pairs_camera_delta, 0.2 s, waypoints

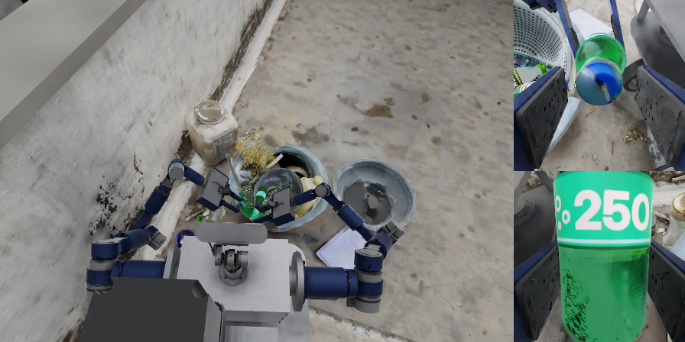R 2 199 1285, -83 40 39, 5 -64 77, 49. L -80 143 1245, 74 54 41, -22 76 -61, 46. Camera 1554, 2 -53 -85

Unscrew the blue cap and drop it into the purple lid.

R: grip=-42 | L: position x=+1 y=+0 z=-1 rotation rx=+17.2 ry=+13.1 rz=+9.4 grip=+1
